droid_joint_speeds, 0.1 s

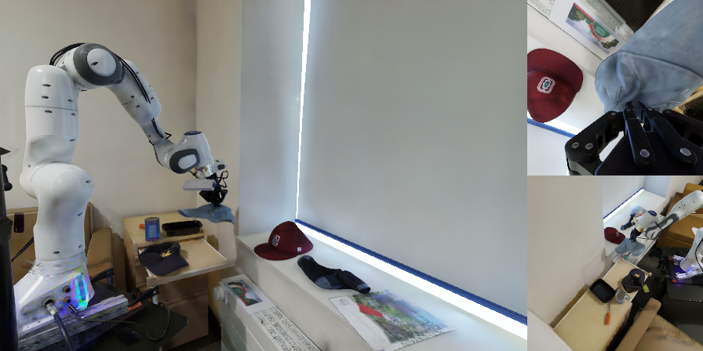R joints -5 2 -5 -143 15 168 -33, 557 -118 251, 41 -4 -91, -10 99 -9, 13. Camera -386 -825 539, 88 46 -12, 46 -89 3

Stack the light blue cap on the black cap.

[0.20, -0.35, -0.14, -0.43, 0.11, -0.04, -0.15, 1.00]
